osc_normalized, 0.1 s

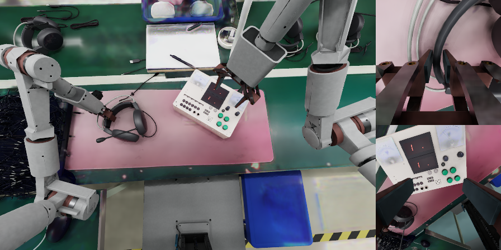R 403 -84 189, -12 8 -99, -72 -69 3, 73. L 385 332 33, -10 -10 -99, -34 -93 13, 17. Camera 228 49 606, 21 -3 -98, -2 -100 3

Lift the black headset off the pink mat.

[0.000, 0.004, 0.003, 0.004, 0.004, -0.006, -1.00, -0.003, 0.005, -0.002, 0.005, 0.004, -0.006, 1.00]
